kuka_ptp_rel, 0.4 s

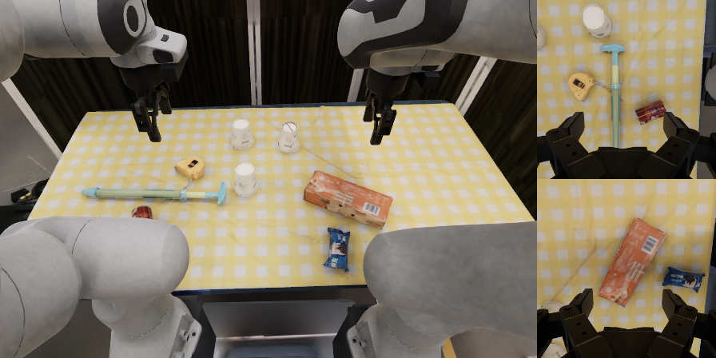R joints 2 -29 4 -150 2 120 48, 368 -209 263, -3 0 -100, -100 -3 3, 74. L joints 1 -41 0 -154 -1 113 46, 327 252 298, -1 -2 -100, -100 -1 1, 85. Camera -196 -2 739, 65 3 -76, 4 -100 -1

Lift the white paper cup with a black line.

R: PTP_REL {A1 0.91, A2 8.47, A3 2.27, A4 4.08, A5 0.30, A6 4.52, A7 2.89}
R: GRIP(74.0)
